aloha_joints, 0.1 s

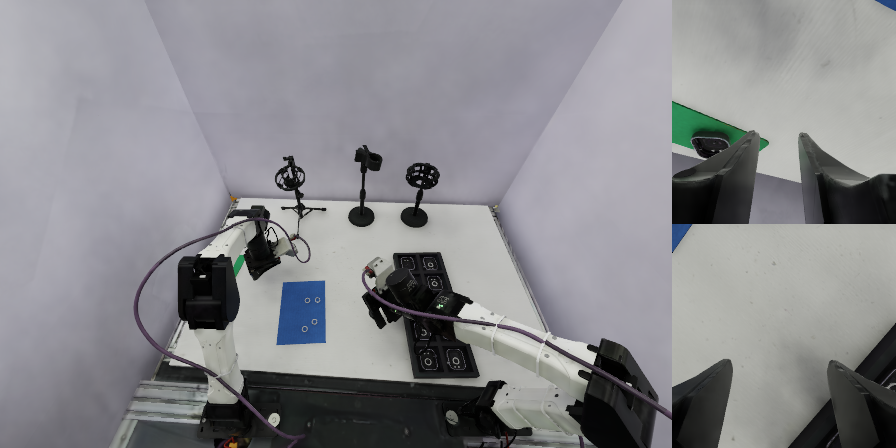R joints 45 76 50 -21 5 5, 249 -61 119, 54 44 -72, 63 -77 0, 63. L joints -2 120 99 -69 0 62, 387 324 72, 0 1 -100, -90 -44 -1, 26. Camera -77 43 832, 66 2 -75, 0 -100 -3
[-0.040, 2.097, 1.729, -1.207, -0.003, 1.081, 0.30, 0.794, 1.335, 0.873, -0.360, 0.081, 0.090, 0.72]

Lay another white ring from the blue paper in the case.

[-0.189, 1.955, 1.540, -1.019, 0.167, 0.797, 0.29, 0.794, 1.335, 0.873, -0.360, 0.081, 0.090, 0.73]
